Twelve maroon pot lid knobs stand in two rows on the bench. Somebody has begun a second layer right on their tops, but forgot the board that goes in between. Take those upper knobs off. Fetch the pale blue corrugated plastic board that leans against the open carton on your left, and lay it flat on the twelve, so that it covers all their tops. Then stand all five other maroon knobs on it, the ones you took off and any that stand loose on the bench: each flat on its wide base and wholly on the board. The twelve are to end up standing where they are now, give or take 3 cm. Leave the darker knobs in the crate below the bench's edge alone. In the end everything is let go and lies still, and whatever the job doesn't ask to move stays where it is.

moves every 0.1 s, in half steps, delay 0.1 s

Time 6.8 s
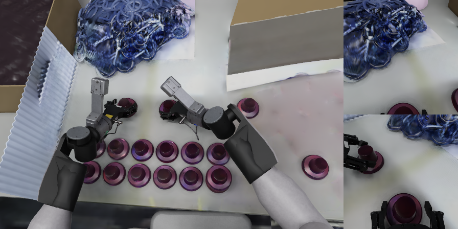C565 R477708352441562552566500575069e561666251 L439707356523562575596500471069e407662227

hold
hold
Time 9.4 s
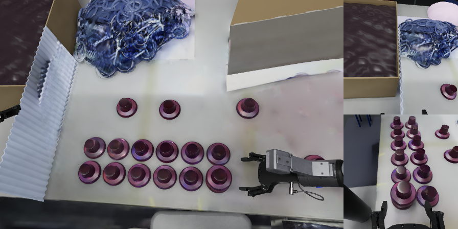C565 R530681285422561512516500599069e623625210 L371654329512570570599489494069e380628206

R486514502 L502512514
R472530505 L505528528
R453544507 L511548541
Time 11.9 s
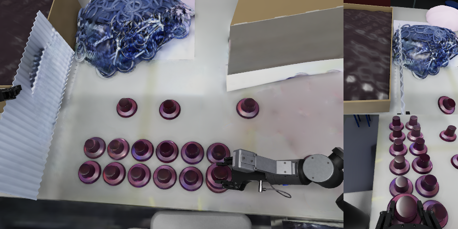C565 R515689288422562512516500599041e615642216 L378651343512571570599488494008e375618217

L498496502
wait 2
R522498500 L508494495503508506493
R546498501 L515492488503514512493
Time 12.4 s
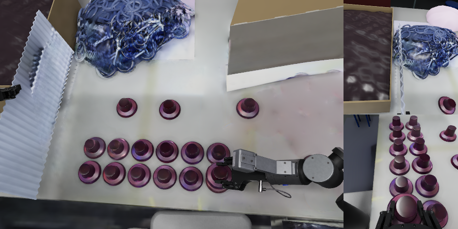C565 R516688288422561512515500599041e616641215 L378651343512570570599491492008e375618217

R585502501500504498490 L534490476504526522493
R611504500 L547490467508536531493
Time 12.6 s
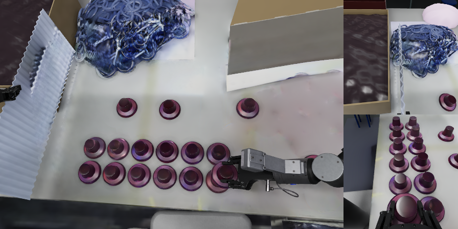C565 R523687288421560513516500599041e619635213 L380650341512570570599499483008e375618215

R625508498498504496490 L554494462510542533493
R625508498498504496490 L554500460510542533493
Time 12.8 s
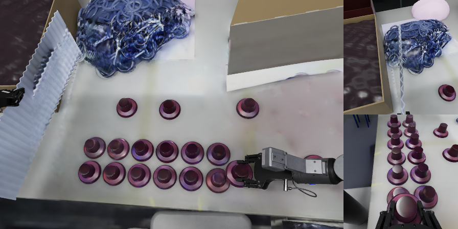C565 R535686289421560514517499599041e623626210 L386648337514569571594513468008e376619211

R600510495497504494490 L552508458514542533493
R574514492495504494490 L554514460517542530493
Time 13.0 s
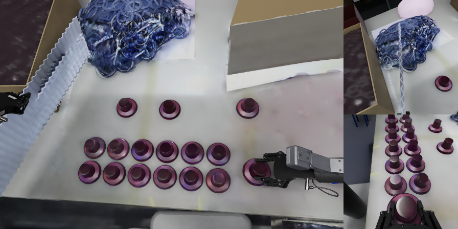C565 R546686289422561515518499598041e625618209 L391648334517567572585527455008e377620206

R537510492e498500484 L557524453517540528493
R514508496 L563528449519540528493
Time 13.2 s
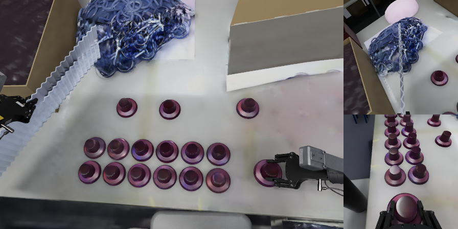C565 R550687288423562515519500598041e625617208 L397650329521564574573540445008e379622200

R502504500 L574534443523540526493
L582538439525538523493
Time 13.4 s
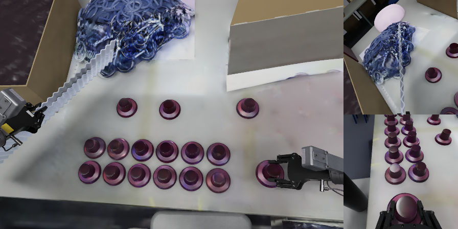C565 R550687288423562515519500598041e625617207 L404652324525559576559553439008e383624193

L586542438524538519493
L586542438524538517493
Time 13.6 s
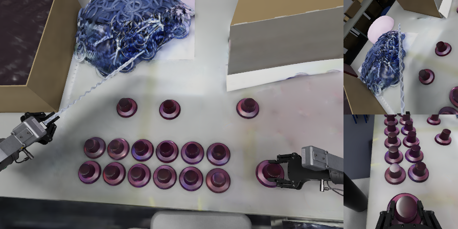C565 R550687288423562515519500598041e625617207 L413656319532554578545564437008e387625186

L584542438524534513493
L586544438523532509493
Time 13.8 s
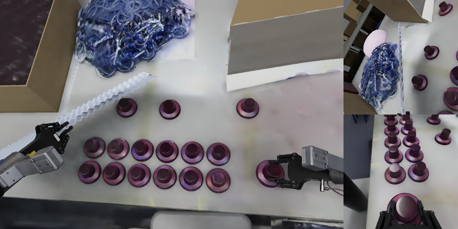C565 R550687288423562515519500598041e625617207 L421660313539549578532573439008e391625180

L588544438523532508493
L590544438523532508493
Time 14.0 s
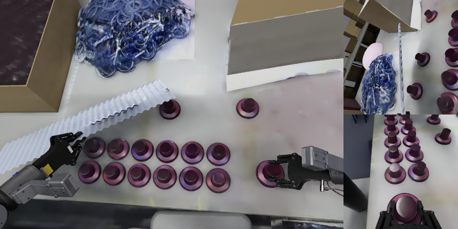C565 R550687288423562515519500598041e625617207 L430664307547543577521580443008e394625176

L588544440525530505493e539522472
L588544440524530501493e542532477
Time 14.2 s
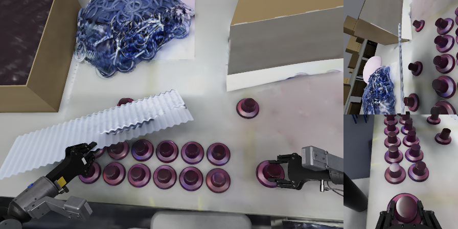C565 R550687288423562515519500598041e625617207 L439668300555538575510585449008e397626173

L583542447524528497493
L583542449524526497493
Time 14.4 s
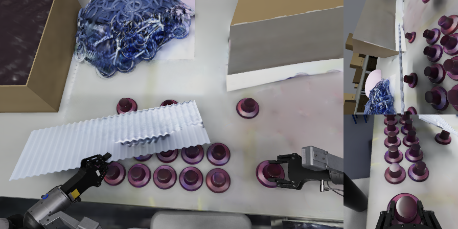C565 R550687288423562515519500598041e625617207 L448673294563532571504590457008e401630171

L583544449524526497493
L585544448524528495493
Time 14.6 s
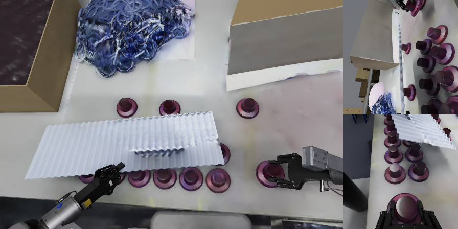C565 R550687288423562515519500598041e625617207 L456678288570526567499594465008e405634171

L559556467516518496493
L532568484508506495493
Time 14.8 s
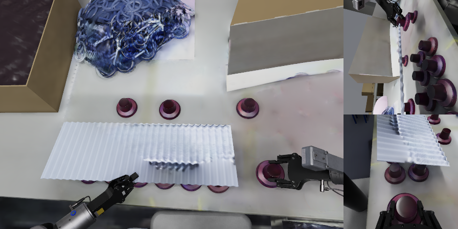C565 R550687288423562515519500598041e625617207 L463684284575522562496596471008e408639171

L514552496
L508534499
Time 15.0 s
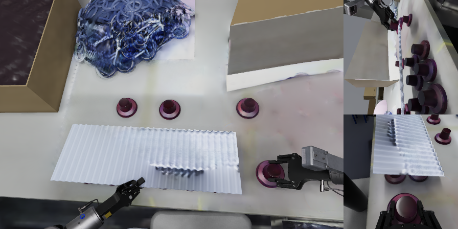C565 R550687288423562515519500598041e625617207 L464691283576521562497596472008e410642172

L504514502500500498540e491504509
L502506502498500498540e487496508
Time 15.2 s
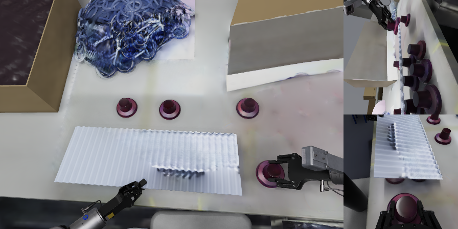C565 R550687288423562515519500598041e625617207 L464693283576520562497596472015e410642173

L502510498494500501540
L502518496492500501535
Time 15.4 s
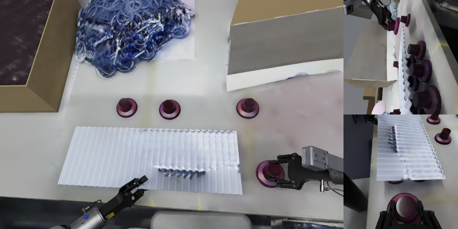C565 R550687288423562515519500598041e625617207 L464694283576522562497595470048e409642174

L501520494492500499521
L501524494490500499510
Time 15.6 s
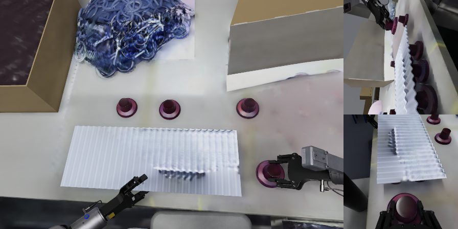C565 R550687288423562515519500598041e625617207 L464696283576523561497595468068e409642174

L503520494490500499500
L503516494492500499500
